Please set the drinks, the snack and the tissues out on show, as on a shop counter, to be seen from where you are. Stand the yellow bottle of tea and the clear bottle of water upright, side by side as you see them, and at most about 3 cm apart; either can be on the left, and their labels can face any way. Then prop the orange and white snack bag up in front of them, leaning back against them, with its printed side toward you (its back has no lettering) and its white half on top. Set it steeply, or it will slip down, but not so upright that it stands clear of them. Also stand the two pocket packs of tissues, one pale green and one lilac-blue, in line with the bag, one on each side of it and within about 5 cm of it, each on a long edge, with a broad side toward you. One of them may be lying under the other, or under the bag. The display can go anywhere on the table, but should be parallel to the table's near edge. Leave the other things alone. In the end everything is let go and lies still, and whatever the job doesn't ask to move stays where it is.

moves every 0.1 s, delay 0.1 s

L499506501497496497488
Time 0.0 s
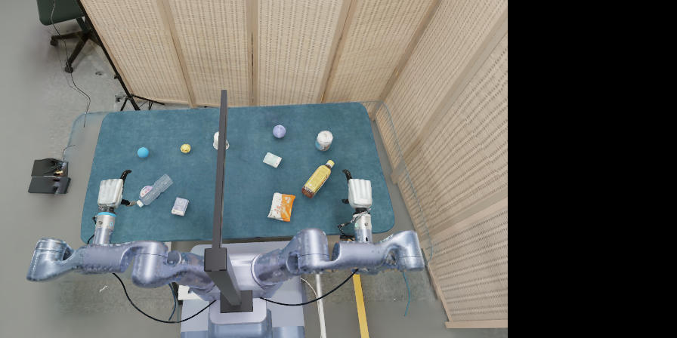C563 R586772371449571549497442581101e602710293 L383773370522580555491445583105e369702291

L498511502494492494487
L496520503491488490480
L494526504490485488487
L493536505487481486476
L493541507486479485483
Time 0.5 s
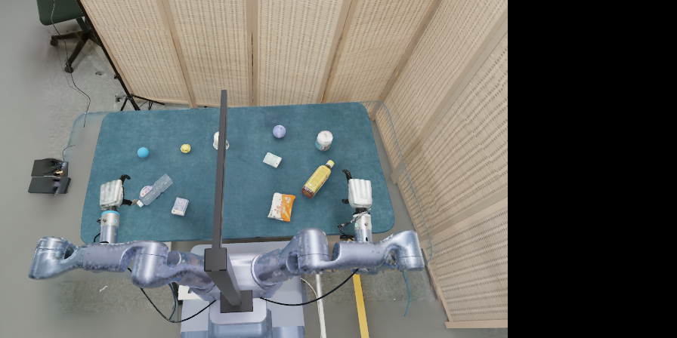C563 R586772371449571549497442581101e602710293 L380782371523584549467460585074e370704293

L493543507485479484486
L494542506486479483494
L495540505488482485500
L496540504489485488500
L498535503493490492500
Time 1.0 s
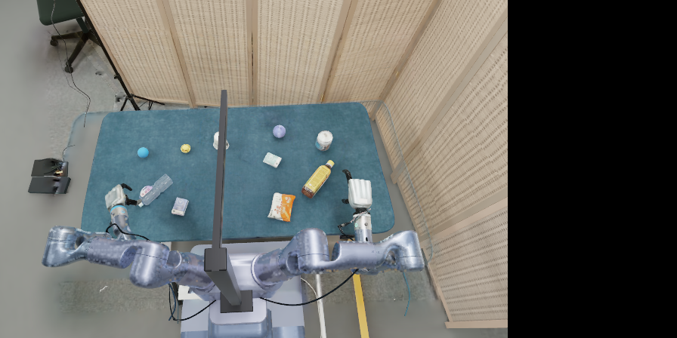C563 R586772371449571549497442581101e602710293 L376803373531587539432492573054e371710301

L501530502496495495500
L501521501498498498500
L501513501
L501506500
L501503500
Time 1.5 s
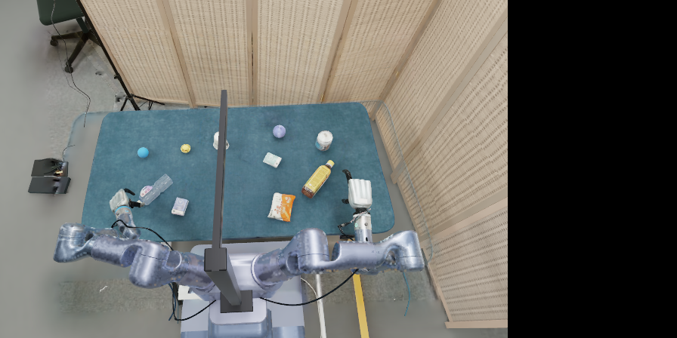C563 R586772371449571549497442581101e602710293 L375814374534587537427500568054e372717305

hold
hold
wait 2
L500503500
L500506500
L500506499
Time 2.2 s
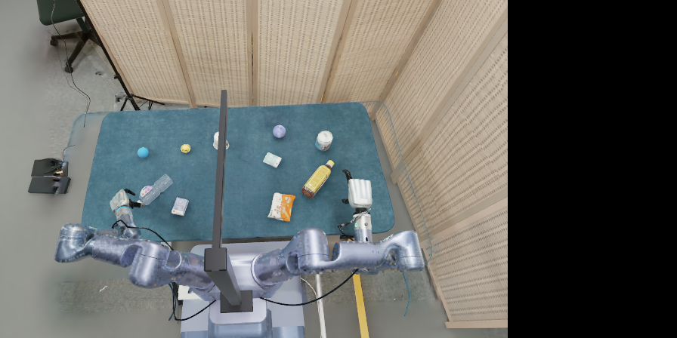C563 R586772371449571549497442581101e602710293 L375815374534587537427500568054e373718305

L500506499
L500507500
L500506499
L500506499
L500507500
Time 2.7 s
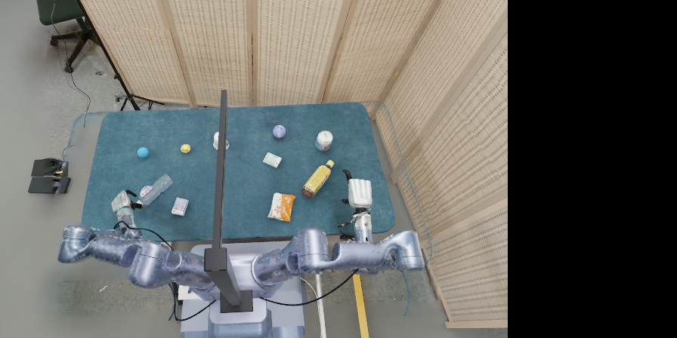C563 R586772371449571549497442581101e602710293 L376818374534587537427500568054e373721305

L500506499
L500506500
L499506500
L501506499
L500506499
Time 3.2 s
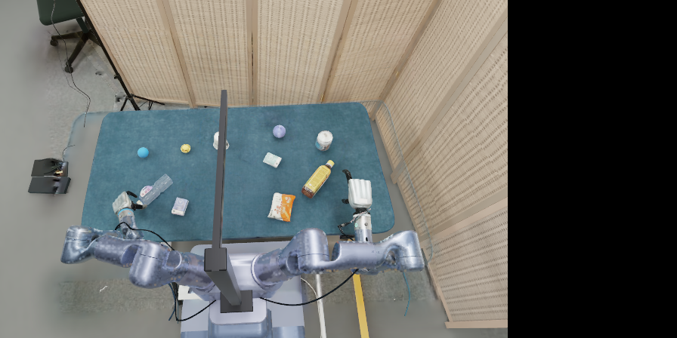C563 R586772371449571549497442581101e602710293 L376821374534587537427500568054e374723306

L500507499
L500506499
L500505500
L499505500
L500503499500499500460
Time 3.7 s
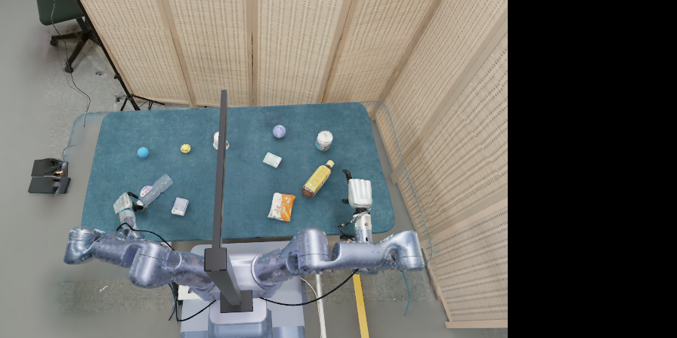C563 R586772371449571549497442581101e602710293 L375824374534587537427500568054e375726306

L501501499500500500460
L499500500500500500476
L499500500500500500479
L499500500500500500479
L499500500500500500479
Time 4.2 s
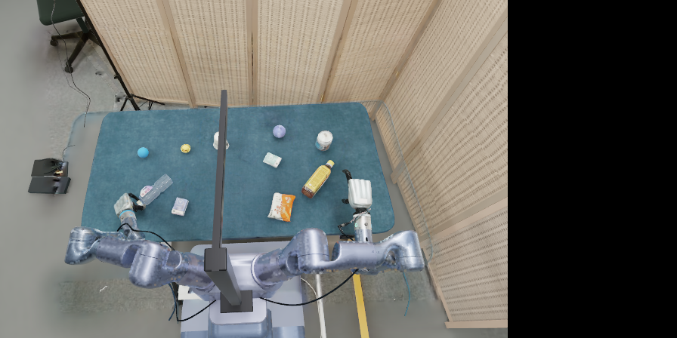C563 R586772371449571549497442581101e602710293 L376824374534587537427500568027e375726306

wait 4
L500493500500499500505
L500487500
L501477503
L501471507
L504464510
L506459510
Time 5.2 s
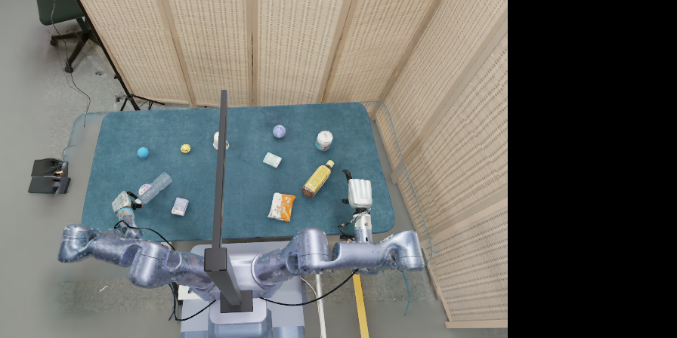C563 R586772371449571549497442581101e602710293 L377816374534587536426502567027e374719307

L507459512497500505500
L507463513492500510500
L510467514489500513500
L511471514487500515500
L511475514486500515500
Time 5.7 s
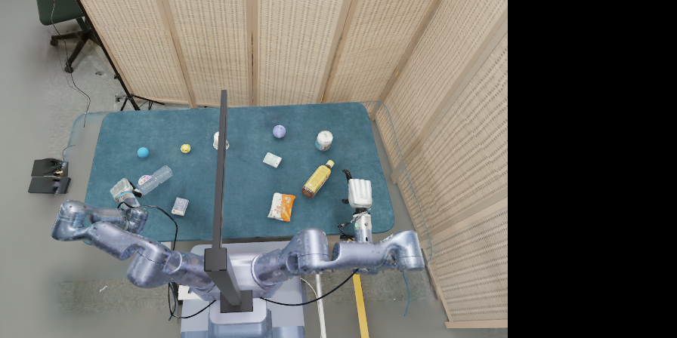C563 R586772371449571549497442581101e602710293 L380799378518597518427501568027e379702321

L512477514485500515500
L512479515486499516500
L513482515486499516500
L514484514485500516500
L514484514485499515500
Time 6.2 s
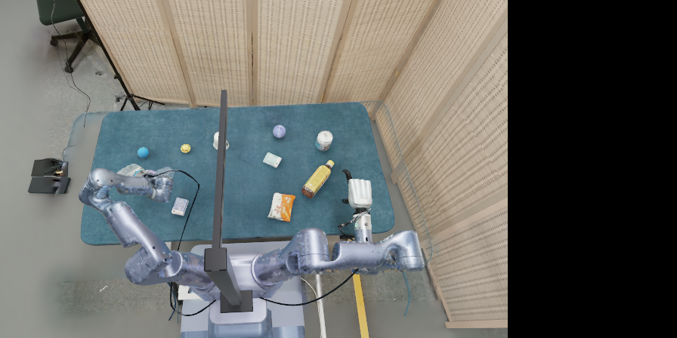C563 R586772371449571549497442581101e602710293 L385790384490599488427501568027e397697340

L514483514486499515500
L514484514486500516500
L515482514487500515500
L516480514488500514500
L532480515494506508500
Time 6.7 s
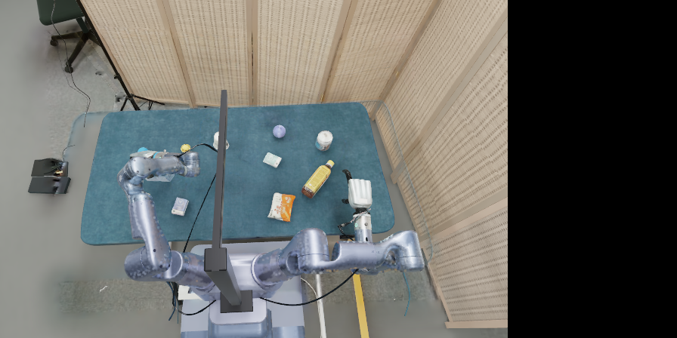C563 R586772371449571549497442581101e602710293 L391783390468588464427501568027e417700350

L547482514499511503500
L559488508500516501500
L563493502501518501500
L565497499500518500500
L565496500500517501500
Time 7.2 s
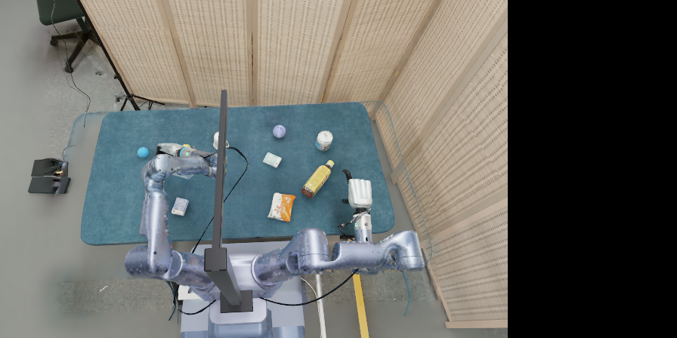C563 R586772371449571549497442581101e602710293 L417778395457585470444501583027e433700352

L565496500501516501500
L565498500501517501500
L561497500501516501500
L560497500501516500500
L554499500501515500500
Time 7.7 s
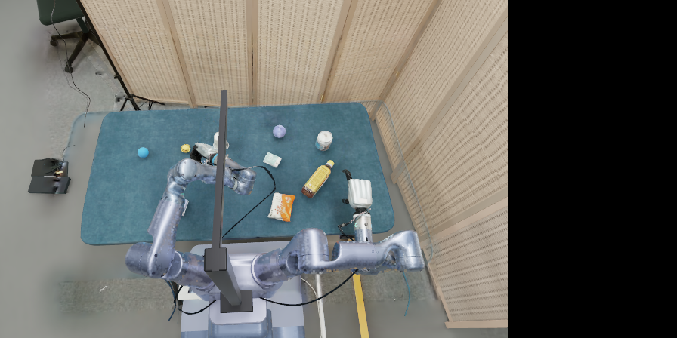C563 R586772371449571549497442581101e602710293 L449777396450585483470501595027e451702350

L549500500501514500500
L540504500501512501500
L535508500501511500500
L523513500500508500500
L514515501501506501500
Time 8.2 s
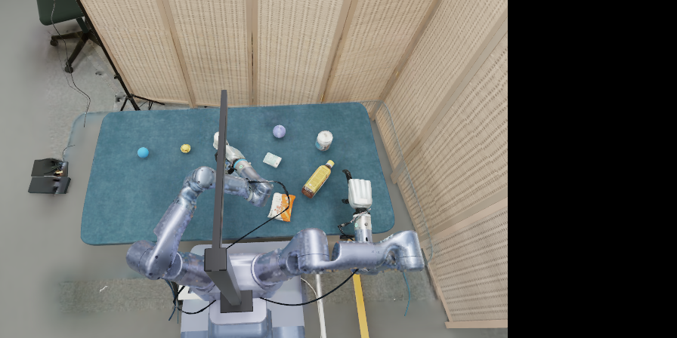C563 R586772371449571549497442581101e602710293 L470781396448585494491501600027e462705346

L506512501501503501500
L503509501
L501503502
hold
L499498501
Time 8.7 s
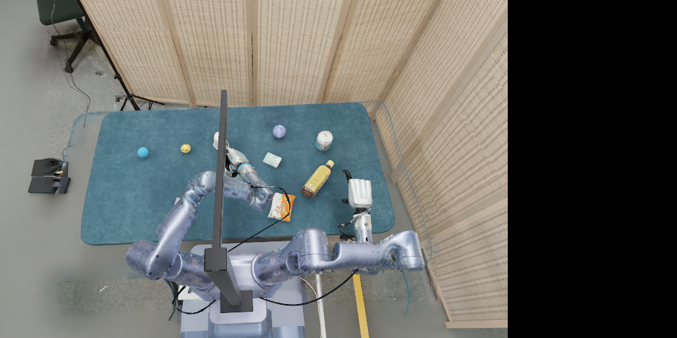C563 R586772371449571549497442581101e602710293 L473786396447585496495501600027e464709345

L499498502
L499497502
L499498501
L500499501
L500499501
hold
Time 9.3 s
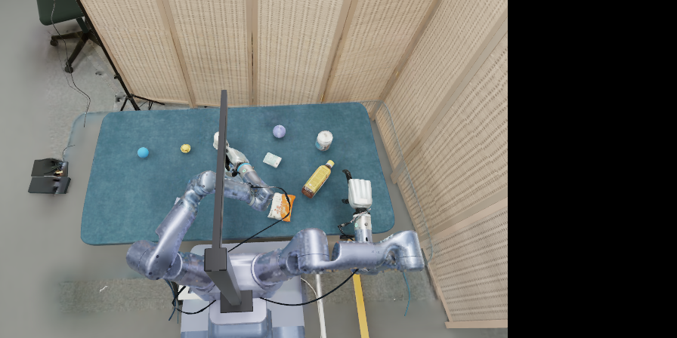C563 R586772371449571549497442581101e602710293 L473785397447585497495500600027e464709345

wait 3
L499500499500501502500
L498500499500501504500
L497501498501502507500
L497502497501502508500
L496502497500502510500
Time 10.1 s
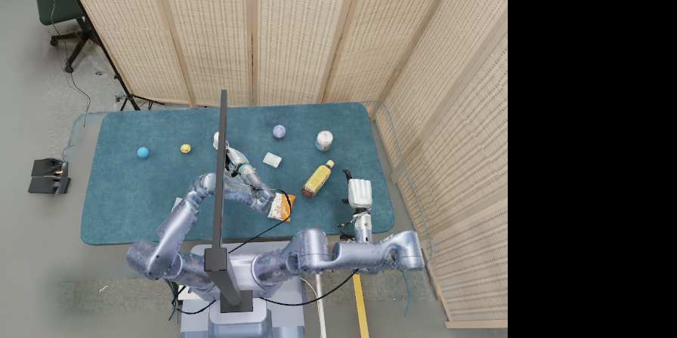C563 R586772371449571549497442581101e602710293 L472786396440580499498500600027e467712343

L495502497500502511500
L494502496501503512500
L494502496501504513500
L494502496501503514500
L495502496501503513500
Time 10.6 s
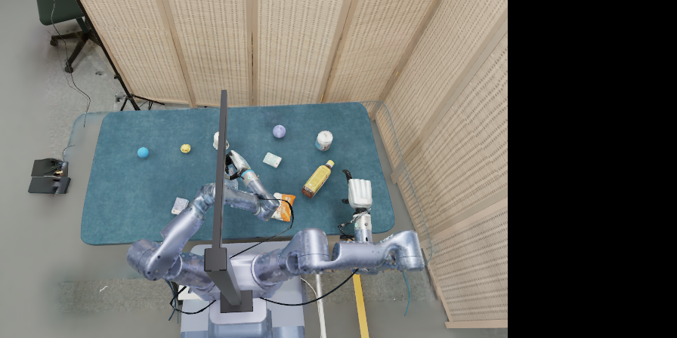C563 R586772371449571549497442581101e602710293 L469786395426567502502500600027e471717339

L496502497501503511500
L496502498501502509500
L497503499501501504500
L499506499
L500504500500500501532e504501496
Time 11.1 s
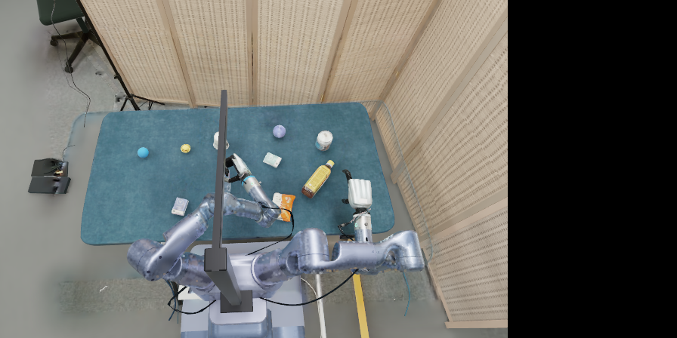C563 R586772371449571549497442581101e602710293 L468788393417556505506500600027e475723334

L500502500500500501532e504499496
L500501500500500500518
L500503498499500499506
L500503498
L499503498
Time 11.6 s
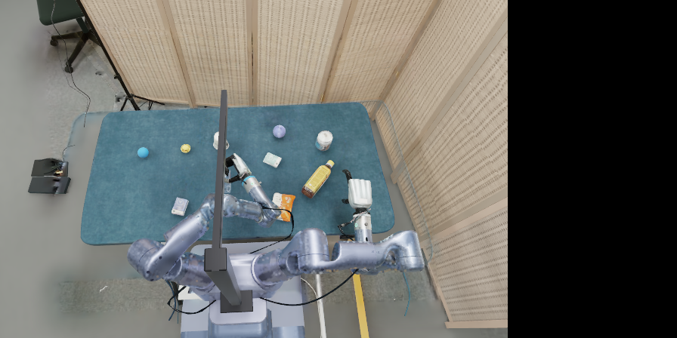C563 R586772371449571549497442581101e602709293 L468788394417555506506499600046e476723334

L499502499
hold
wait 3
R499503503498498496500 L505491499
R497506507496495491500 L510482499
R495510512493492487500 L501476502499499498507
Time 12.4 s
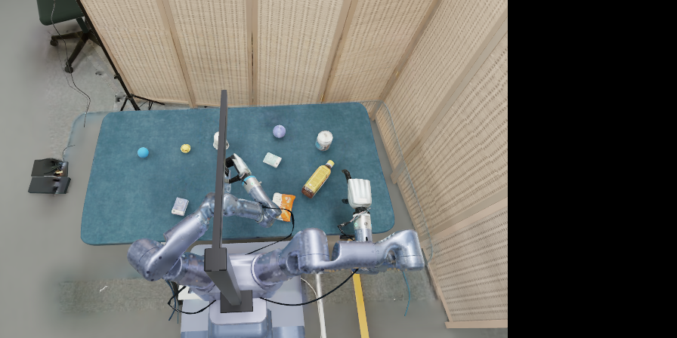C563 R586773372451574547493443582101e602709295 L469786393417555505506500600047e475721335

R493514516492490484500 L488476504498498496507
R491518521491489480495 L463487508497497494513
R489522524489488478495 L448501511496497492512
R487523527488487478500 L437508510496497491515
R487525529488486478500 L437510510496498490511
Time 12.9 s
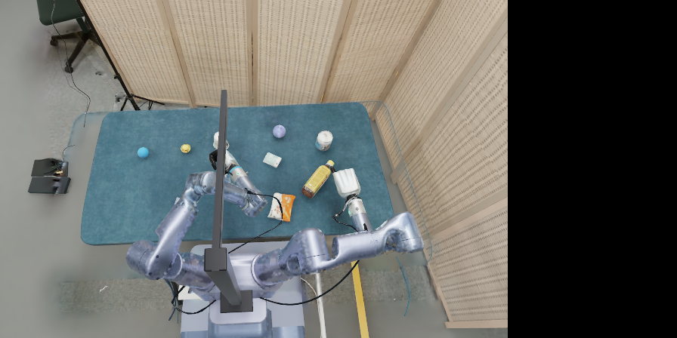C563 R582782381474593527461464585099e601703306 L454781396424565500502503600059e460707346

R487525529489486477500 L436509506496500487517
R488525529489487477500 L436507504497503484514
R488524526488488478500 L435503502497506484513
R489524525489488478500 L435501502497509483508
R490526520490489482500 L438498503498510484506e405471463
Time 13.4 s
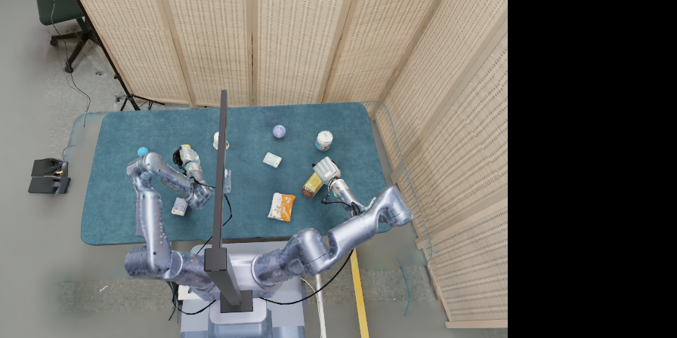C563 R576795395512599507434503575099e595699322 L423785398444583499509507599077e421694349

R491530516491491485500 L441497503499510486500e418475451
R494529509494494489500 L452498503499509489500
R495527504496496494500 L459498502499508492500
R498520501498498497500 L472498502499506494500
R499513500 L479498502499505496500
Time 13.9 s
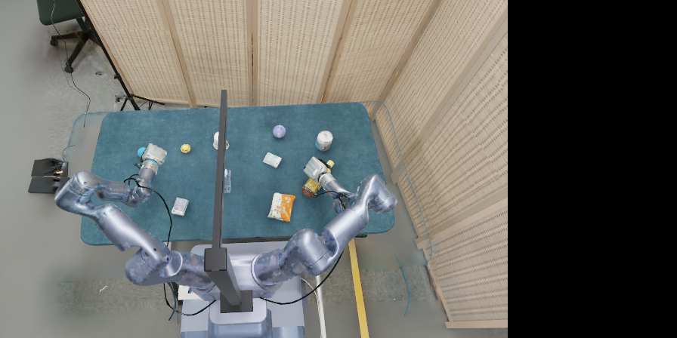C563 R573808401532595500429525566099e588704332 L398784398465593505524504597079e389683328

R499506500 L492499502499503498500
L497499501
L502499501
hold
hold
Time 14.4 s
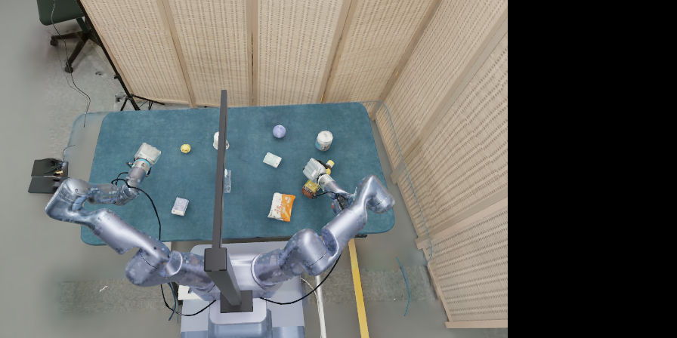C563 R573810401533594500428525565099e588707333 L394784399467594505527505596079e385682323

R500503500
R500506500
R500506499
R500506499
R500507500
R499506500
